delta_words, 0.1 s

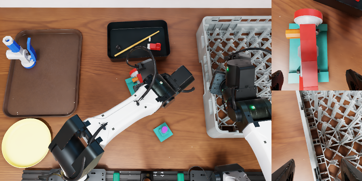R 288 689 293, 16 72 68, 97 -1 -23, 52. L 47 755 287, -14 85 50, 92 -8 38, 72. Camera 898, 0 94 34, 100 0 0

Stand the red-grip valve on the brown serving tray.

R right 0 tipaway 0 open 1 L left 8 down 24 near 2 tipnear 3 tipleft 3
